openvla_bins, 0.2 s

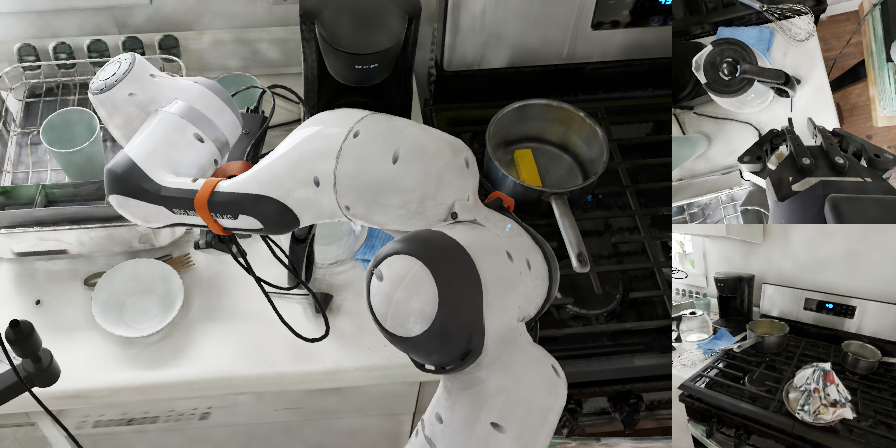R -139 26 1256, 35 58 73, -14 81 -57, 31. Camera 1183, 0 -58 -82

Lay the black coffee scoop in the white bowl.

129 130 130 128 128 128 87
